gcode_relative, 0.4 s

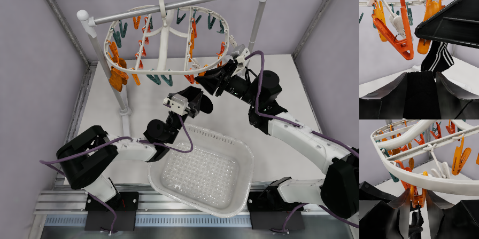R 337 -36 344, 52 84 18, 86 -49 -15, 18. L 324 -13 281, 79 -48 39, -52 -86 -1, 40. Camera -113 10 856, 49 4 -87, 0 -100 -4

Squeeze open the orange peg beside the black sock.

T1 G91 G1 X0.0 Y0.0 Z0.0 A0.0 B0.0 C0.0 S0.0
T2 G91 G1 X0.8 Y-0.8 Z6.3 A0.0 B0.0 C0.0 S20.7
